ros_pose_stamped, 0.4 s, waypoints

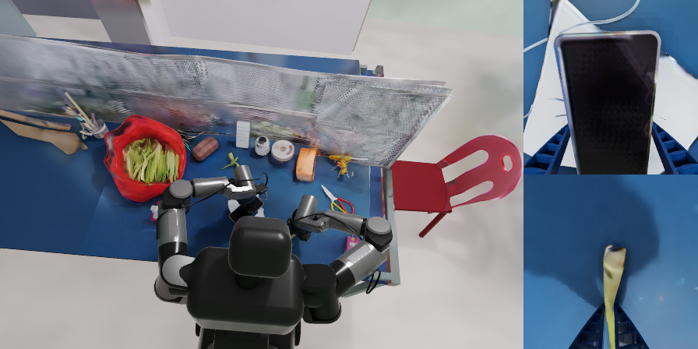R 290 -190 13, 0 0 -100, 74 67 0, 8. L 379 57 19, 0 0 -100, -67 -75 0, 76. Camera -110 -35 1319, 47 2 -88, 8 -100 2
right_pose: {position: {x: 0.2896, y: -0.1902, z: 0.0125}, orientation: {x: -0.406, y: -0.914, z: 0.001, w: 0.002}}
right_gripper: {position: 0.0083}
left_pose: {position: {x: 0.3791, y: 0.0567, z: 0.0192}, orientation: {x: 0.934, y: -0.357, z: -0.002, w: 0.001}}
left_gripper: {position: 0.0763}

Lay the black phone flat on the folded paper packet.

right_pose: {position: {x: 0.2914, y: -0.1855, z: 0.0431}, orientation: {x: -0.406, y: -0.914, z: 0.001, w: 0.002}}
right_gripper: {position: 0.0000}
left_pose: {position: {x: 0.3798, y: 0.0647, z: 0.0536}, orientation: {x: 0.935, y: -0.355, z: 0.000, w: 0.000}}
left_gripper: {position: 0.0348}
